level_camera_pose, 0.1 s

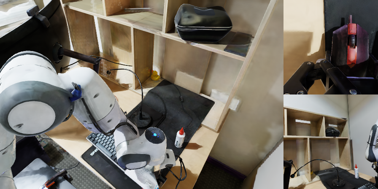R 42 863 361, 0 100 -2, -77 1 64, 62. Camera 886, 0 68 74, 100 0 0
R510716340500600498423501564062

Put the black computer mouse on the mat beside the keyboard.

R513717342499600499424500565022
